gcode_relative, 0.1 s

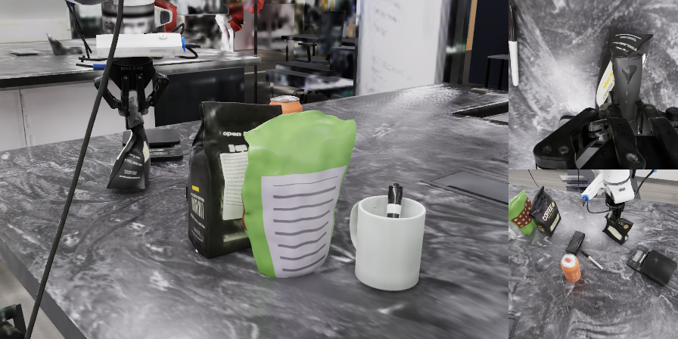R 421 35 121, 7 14 -99, -86 51 1, 18. Camera -184 -829 354, 70 65 -30, 68 -73 0

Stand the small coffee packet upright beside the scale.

G91 G1 X-0.2 Y-0.1 Z-1.4 A0.0 B0.0 C0.0 S0.0
